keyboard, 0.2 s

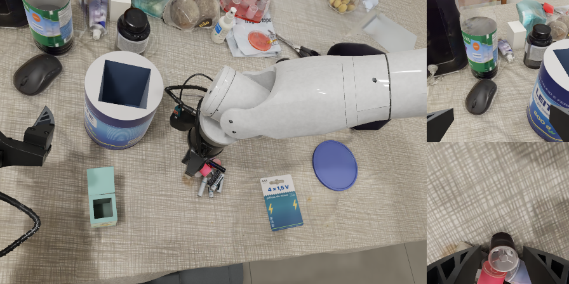R 189 669 214, 0 100 -1, 41 1 91, 34. L -124 484 199, 14 59 80, 99 0 -17, 90. Camera 704, 30 89 33, 95 -32 0

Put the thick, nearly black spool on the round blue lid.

R> f10 w1 x1
